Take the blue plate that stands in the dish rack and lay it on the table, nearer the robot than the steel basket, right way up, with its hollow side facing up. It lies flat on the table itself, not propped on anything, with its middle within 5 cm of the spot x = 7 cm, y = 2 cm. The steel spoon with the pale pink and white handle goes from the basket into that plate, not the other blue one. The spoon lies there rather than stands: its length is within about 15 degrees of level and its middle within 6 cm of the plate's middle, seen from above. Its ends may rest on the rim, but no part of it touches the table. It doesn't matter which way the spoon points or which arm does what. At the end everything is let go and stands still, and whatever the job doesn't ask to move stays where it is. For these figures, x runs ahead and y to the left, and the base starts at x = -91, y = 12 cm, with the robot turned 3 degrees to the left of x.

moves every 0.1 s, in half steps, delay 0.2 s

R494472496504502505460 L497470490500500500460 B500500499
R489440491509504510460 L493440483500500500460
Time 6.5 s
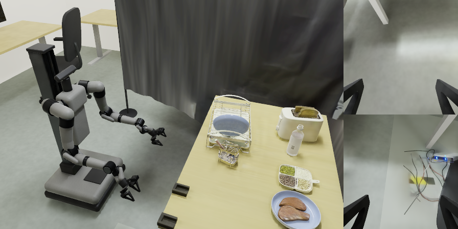C535 R445851527567565465471481406089e337797572 L486851662574567492469523408089e372797687

R491414484516508516464 L488422476501500502469
R489416478518510522484 L488422483503498503490
R493418485520508523500 L484424484e500504487
R494416489522508522500 L488420481e503502482
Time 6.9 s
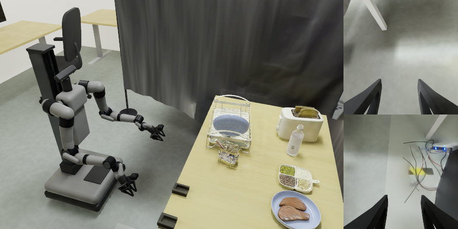C535 R442841525557575468468484407040e339795569 L486839657574566490469522408044e372798687

R494416489522510522500 L487418473497502505500
R498414492522510522500 L485422473494506508500
R496420493524508524500 L488416470491510511500
R500422487525502519500 L489416472488514514500
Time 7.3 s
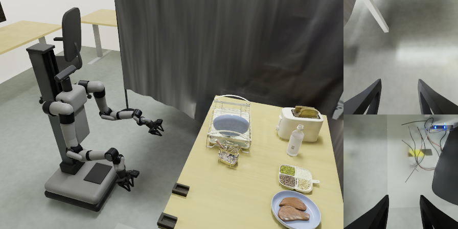C535 R438826522539589476463491407039e349786563 L483823654573567491469522408045e373797685

R491444480512506517500e522402457 L493448485492508509500
R486456475499508511500 L495478504
R496450495507502508500 L490460495496506508500
R490466503508504510500 L493464492496506506500
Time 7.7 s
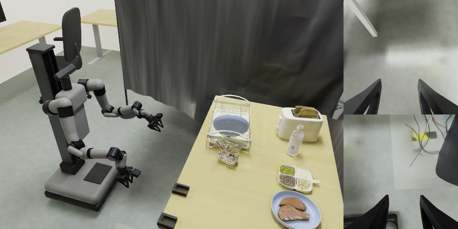C535 R437817520528595486460498408039e356772555 L483810648569570481461513409045e377793685

R492440488509504514500 L494438483490510509500
R494448496505506509500 L497450490494508506500
R494430494 L496430487492510509500
R490426489502498499500 L490420482490512514500
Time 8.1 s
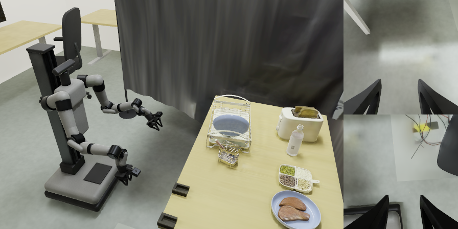C535 R436810519520598491457501410039e359758555 L481805645564573475457507410045e377783686

R487446494501500502500 L494438487490510509500
R485438486 L495432491493510511500
R490428489500498500500 L486428483489514516500
R488444495500502500500 L491440490493508511500
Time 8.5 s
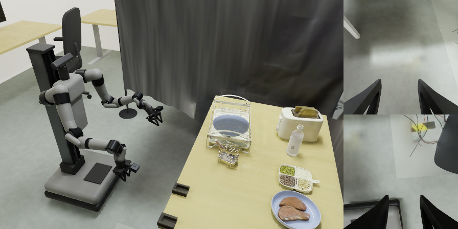C535 R435799518519598492457501410039e359746553 L480793641558574465450498413045e380771687

R486438488 L495430491492508509500
R489430491500498500500 L486424482488512514500e521412518
R488446495500500500500 L489442487491510511500e513420519
R486438488 L497430499497508509500
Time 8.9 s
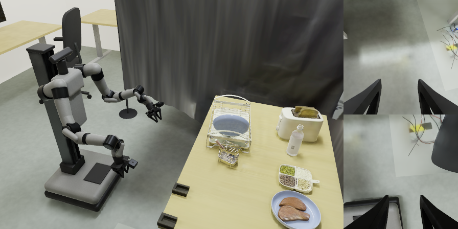C535 R433790516519598492457501410039e358736552 L478782636549574454444486418045e382759688

R487430487500500500500 L491426490492512513500
R490446495500500500500 L491440490493510511500
R486438490 L492432490493510511500
R488428489 L486424483490512516500
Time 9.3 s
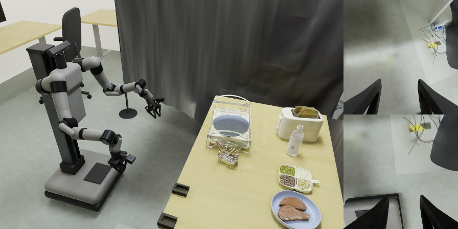C535 R431780514519598492457502410039e356726550 L477771633540574446439477424045e386746690

R489446491 L489442491494508513500
R487438492 L492430490493510511500e518412517
R487428494 L486424482488514516500e523404520
R484416484500498500500 L490410482488514514500
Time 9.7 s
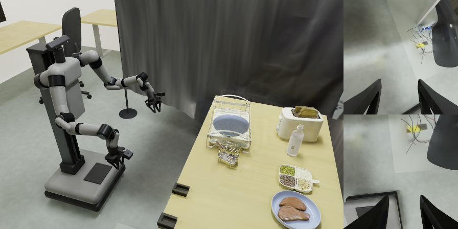C535 R429770512520598492457501410039e354716548 L476759629531572438436468430045e389734691

R486440490496502501500 L501426489491508505500
R489434493 L496428487490510508500
R488428495 L488424483488514514500e521400512
R486418488503498501500 L494400475485516513500e530386513
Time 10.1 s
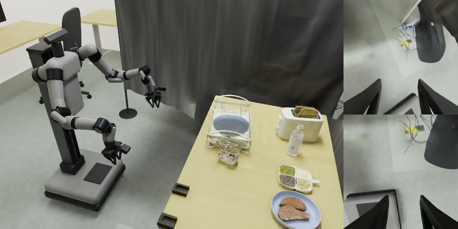C535 R427758510520598492457501410039e352705546 L473747625519569431434457438045e394719693

R486438490496502501500 L508416487490508501500
R489436493 L506420485488508502500
R484434495 L492422482487512513500
R484418490503498501500 L493404477487514511500
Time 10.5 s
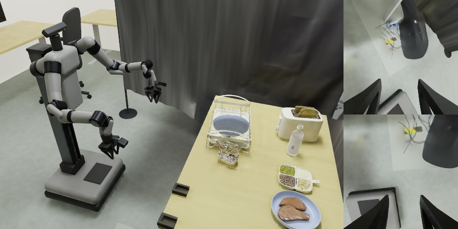C535 R425747508520598491457501410039e350694544 L471734621508565424433447448045e397703694

R486438490499502503500 L505416484492508501500
R489434491 L503420484492506501500
R485430494 L496424480493504504500
R482418491 L494410477494504502500e511414496
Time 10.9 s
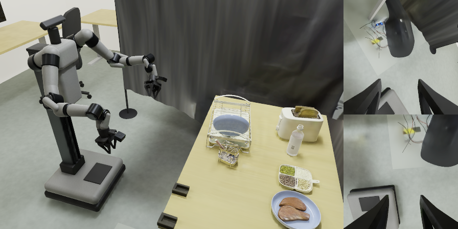C535 R423735506520598492457501409039e348683543 L470722617498559420434439457045e400689694

R484430489 L498430482e507416502
R492446494 L506462498
R494464500 L513490513
R494476500 L506496511
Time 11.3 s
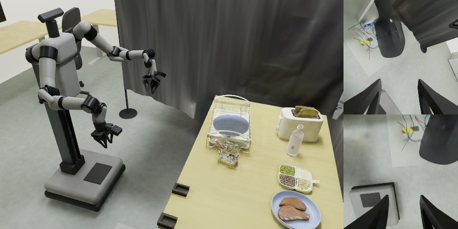C535 R421724504519598492457501410039e346672541 L468710612493556417434436462045e402677693

R496480499 L503496503
R494482500 L503496503
R493482498 L503498503
R493480498
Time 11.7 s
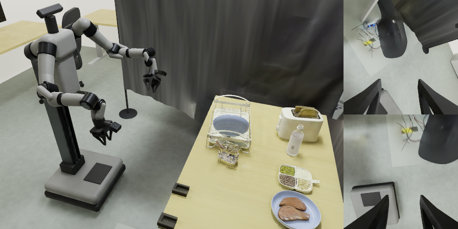C535 R420720504519598492457501410039e346668542 L469709613495557418434437460045e401672693

R495486497
R497492499
R499496503
R499496503
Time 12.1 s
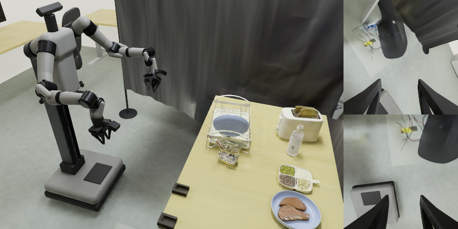C535 R419718503519598492457501410039e345666541 L469709613495557418433437460045e401671693

R499496503
R501496502
R499496503
hold
hold
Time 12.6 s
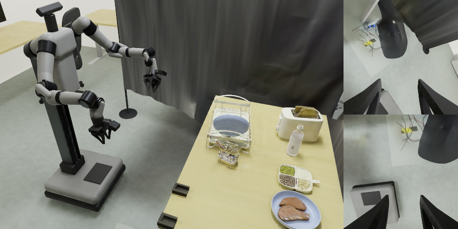C535 R419718503519598492457501410039e345665541 L469709613495557418433437460045e401671693

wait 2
B505500500
B510499500
B515499500
B518499500
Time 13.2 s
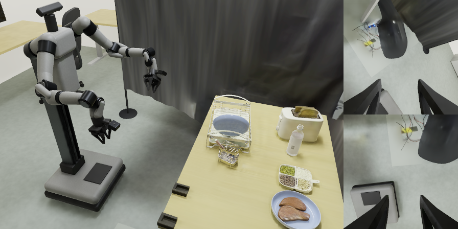C535 R419718503519598492457501410039e346665541 L469709613495557418433437460045e401671693

B519498500
B520498500
B520498500
B520498500
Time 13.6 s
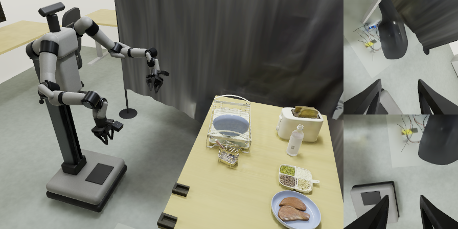C535 R424718502519598492457501410039e349665539 L473710612495557418434437460045e405671692

B519498500
B519498500
B519498500
B519498500
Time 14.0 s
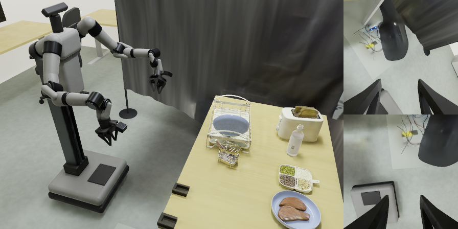C535 R428718500519598492457501410039e354665538 L477709610495557418434437460045e409671690

B519498500
B519498500
B519498500
B520498500
